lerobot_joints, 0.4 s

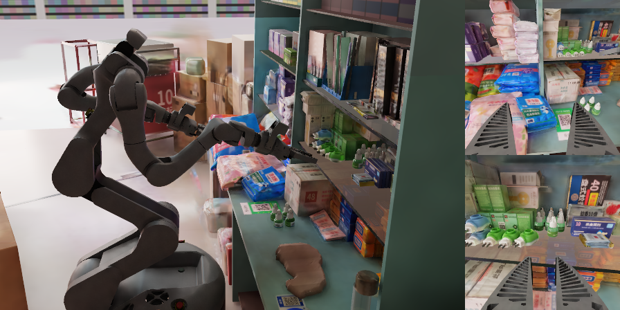R joints -46 0 -16 -123 7 -60 -12, 680 -82 315, 91 13 -38, 15 -99 1, 45. L joints 128 -3 -9 -163 -4 17 -6, 339 261 303, 92 0 -39, -1 -100 -2, 119. Base. Camera 217 -1794 966, 8 94 -34, 100 -9 0
{"right_j1.pos": -45.7, "right_j2.pos": -0.5, "right_j3.pos": -15.5, "right_j4.pos": -123.5, "right_j5.pos": 7.3, "right_j6.pos": -59.5, "right_j7.pos": -12.3, "right_grip.pos": 37, "left_j1.pos": 127.9, "left_j2.pos": -2.8, "left_j3.pos": -8.9, "left_j4.pos": -162.8, "left_j5.pos": -4.3, "left_j6.pos": 17.5, "left_j7.pos": -6.3, "left_grip.pos": 99, "forward.pos": 0.0, "left.pos": 0.0, "turn_left.pos": 0.0}

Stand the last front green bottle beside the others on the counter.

{"right_j1.pos": -36.3, "right_j2.pos": -0.7, "right_j3.pos": -12.7, "right_j4.pos": -114.4, "right_j5.pos": 8.6, "right_j6.pos": -59.8, "right_j7.pos": -9.1, "right_grip.pos": 39, "left_j1.pos": 127.9, "left_j2.pos": -2.8, "left_j3.pos": -8.9, "left_j4.pos": -162.8, "left_j5.pos": -4.3, "left_j6.pos": 17.5, "left_j7.pos": -6.3, "left_grip.pos": 99, "forward.pos": -0.1, "left.pos": 0.0, "turn_left.pos": 0.0}
